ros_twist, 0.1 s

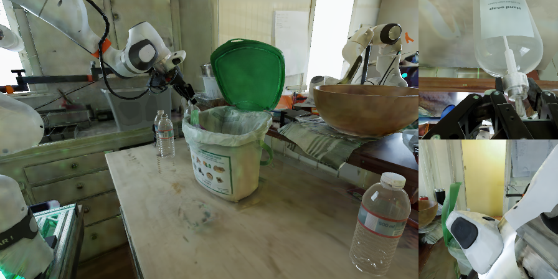R 574 357 230, 56 10 -82, -18 98 0, 33. Camera 290 -511 369, 36 87 -33, 92 -39 -3

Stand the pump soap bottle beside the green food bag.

twist: {linear: {x: -0.003, y: 0.000, z: 0.003}, angular: {x: 0.00, y: 0.00, z: 0.00}}
gripper: {position: 0.000}
